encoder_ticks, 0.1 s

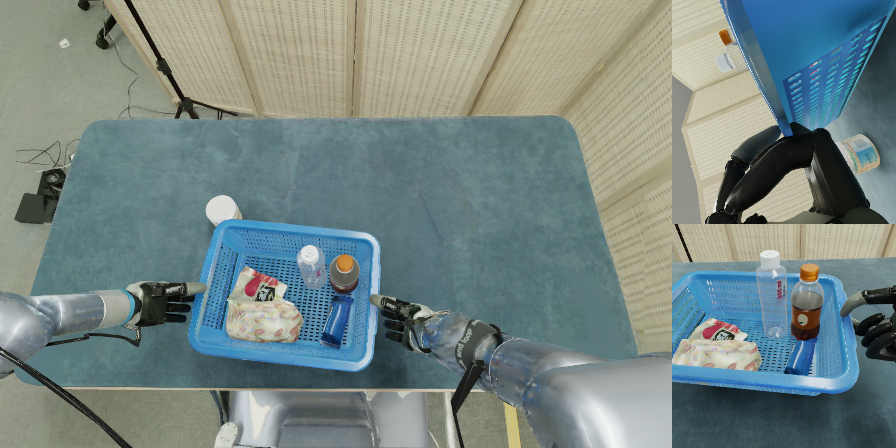R joints 110 -63 -29 -111 44 2 62, 366 -89 145, 76 62 -19, 10 -40 -91, 8, tips -26 104 104, -50 116 133, -44 86 82, -52 85 64, -65 83 51. L joints -22 -75 -76 -94 -81 68 70, 375 235 145, 61 -77 -16, 17 33 -93, 8, tips 19 96 108, 50 109 135, 48 82 96, 54 78 73, 64 80 57. Camera 238 -27 846, 37 2 -93, 3 -100 0
3302,1330,1720,787,2549,2069,2752,8,-26,104,104,-50,116,133,-44,86,82,-52,85,64,-65,83,51,1803,1197,1182,977,1123,2823,2846,8,19,96,108,50,109,135,48,82,96,54,78,73,64,80,57

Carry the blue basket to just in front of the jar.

3447,1239,1679,840,2610,2008,2821,0,-27,103,105,-50,116,133,-44,86,82,-52,85,64,-65,83,51,1892,1222,1142,1032,1062,2817,2965,0,19,96,108,50,109,135,48,82,96,54,78,73,64,80,57
